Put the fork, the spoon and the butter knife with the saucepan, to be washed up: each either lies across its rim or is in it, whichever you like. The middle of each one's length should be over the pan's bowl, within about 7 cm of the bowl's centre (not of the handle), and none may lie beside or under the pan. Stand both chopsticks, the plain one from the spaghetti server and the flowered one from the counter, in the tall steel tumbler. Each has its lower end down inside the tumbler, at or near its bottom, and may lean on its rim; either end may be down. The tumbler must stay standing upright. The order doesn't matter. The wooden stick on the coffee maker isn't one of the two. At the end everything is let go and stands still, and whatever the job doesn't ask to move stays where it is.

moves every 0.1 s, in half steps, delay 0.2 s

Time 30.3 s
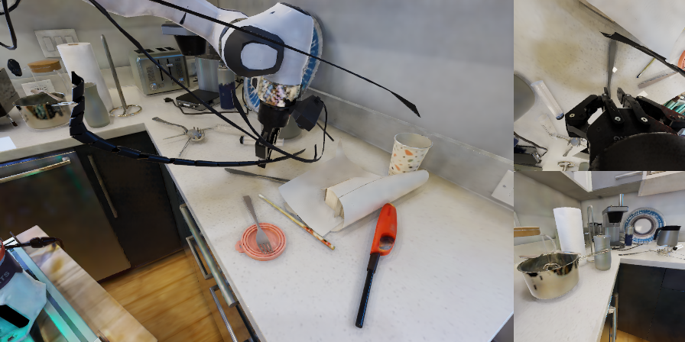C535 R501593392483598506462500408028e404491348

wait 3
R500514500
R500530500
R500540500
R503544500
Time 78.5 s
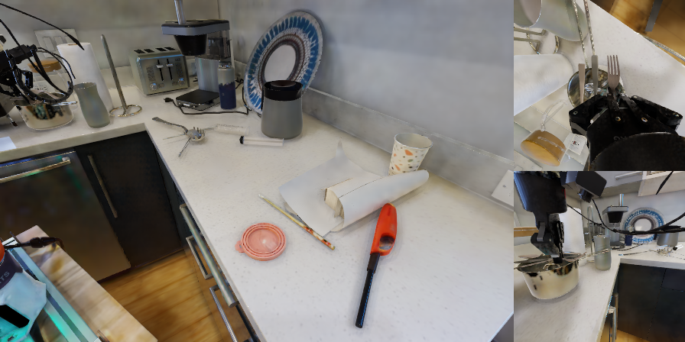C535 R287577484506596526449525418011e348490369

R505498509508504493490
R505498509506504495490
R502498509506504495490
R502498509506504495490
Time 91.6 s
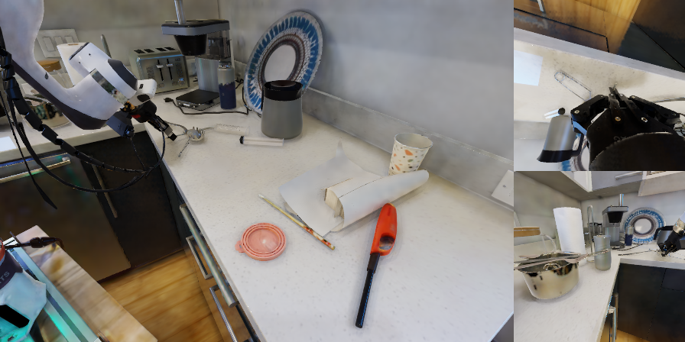C535 R424601450539585536433500574005e374478343

hold
hold
hold
hold
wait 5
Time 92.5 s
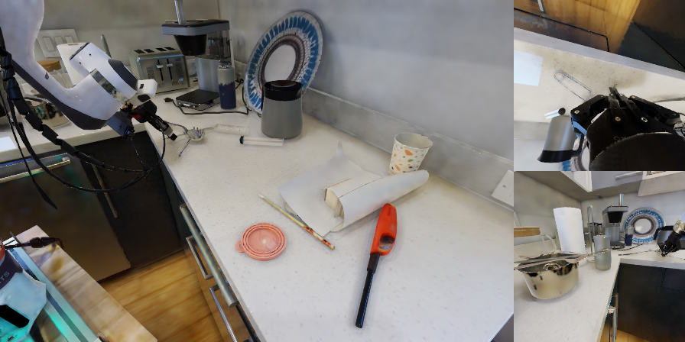C535 R425601450539585536433500574005e374478343

hold
R500490500
R498480501
R497466503
R496452501
R494434500
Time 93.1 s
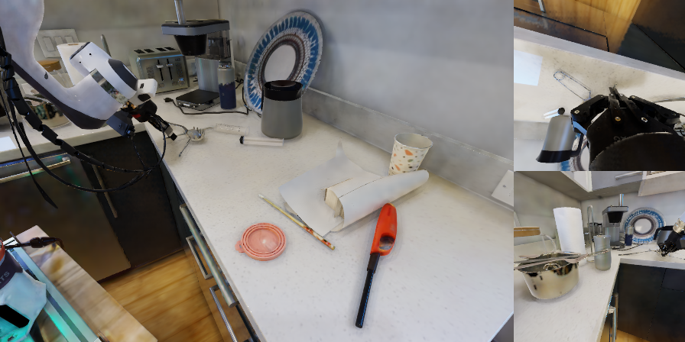C535 R424601451539585536432500573005e373478343

R492424497
R479416494
R468412494
R455414497493508501496
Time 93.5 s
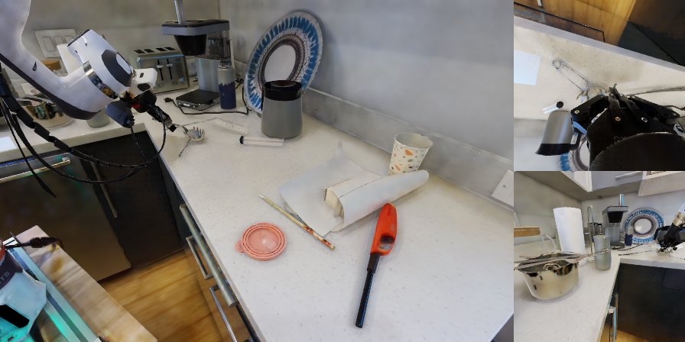C535 R424593454538585537432498573005e369476340

R443418499488512505496
R439424506484518512496
R434426515482522519496
R432432522480526523496
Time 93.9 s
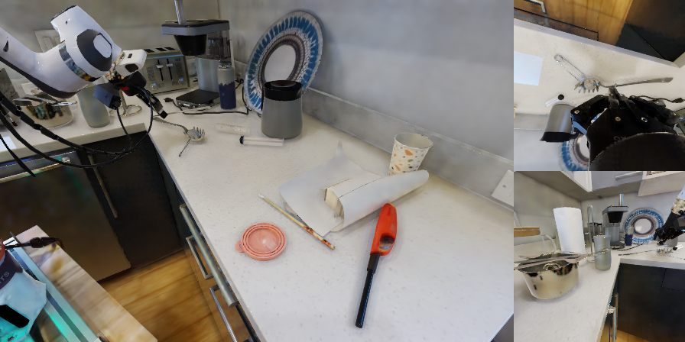C535 R418581455537586534434499575005e361475335

R429436528478528527496
R424440532478528530496
R422446539479530534496
R420450543481532535496
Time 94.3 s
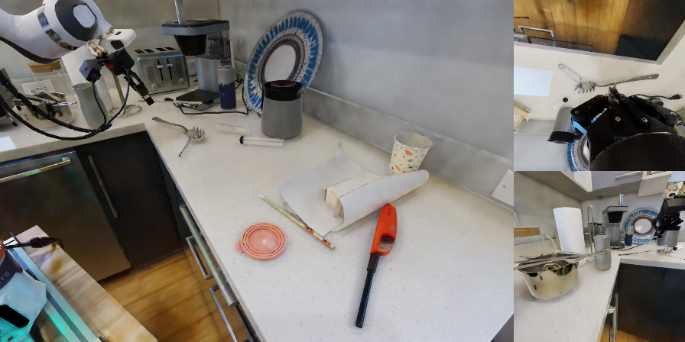C535 R408570457532592522444500583005e359475334

R419452547482534537496
R417452548482534537496
R417450548483534539496
R416446547486534539496
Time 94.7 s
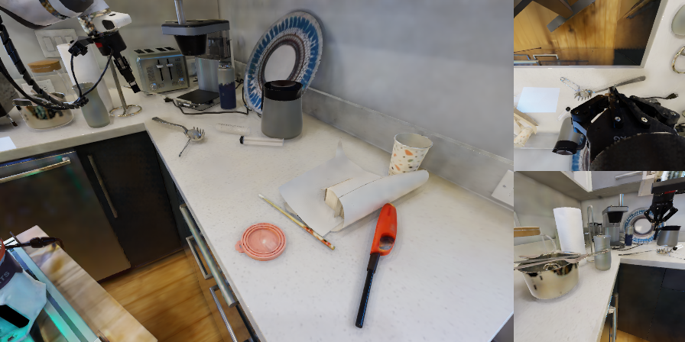C535 R397562461520598510455500590005e362476339

R416444547486534539496
R415440545486534539496
R415438545487534540496
R415436545489534542496
